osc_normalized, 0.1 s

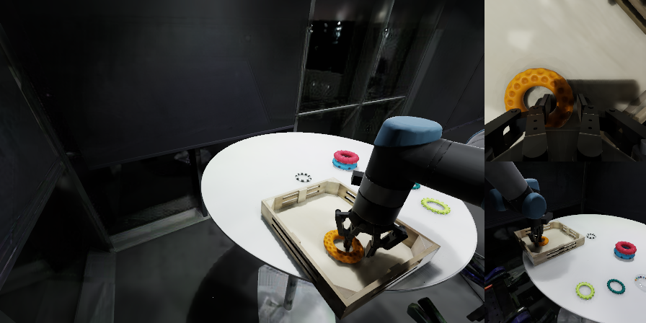R 419 180 28, 1 0 -100, -82 -58 0, 34. Camera 292 558 430, 76 -43 -49, -50 -87 -2

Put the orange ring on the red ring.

[0.002, -0.001, 0.001, -0.002, 0.007, 0.001, 0.31]
